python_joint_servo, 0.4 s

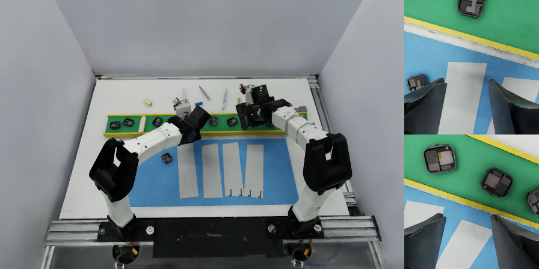R joints 18 101 76 -32 0 0, 404 -171 111, 53 17 -83, 31 -95 1, 54. L joints -41 104 75 -37 -33 -49, 350 96 101, 62 18 -76, 27 -96 -2, 54. Camera -162 26 962, 52 0 -86, -1 -100 -1
right.servo_j([0.314, 1.769, 1.326, -0.551, 0.006, 0.005])
right.gripper.move(0.054)
left.servo_j([-0.717, 1.809, 1.316, -0.654, -0.568, -0.852])
left.gripper.move(0.054)

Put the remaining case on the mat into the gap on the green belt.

right.gripper.move(0.055)
left.servo_j([-0.698, 1.624, 1.119, -0.723, -0.689, -1.040])
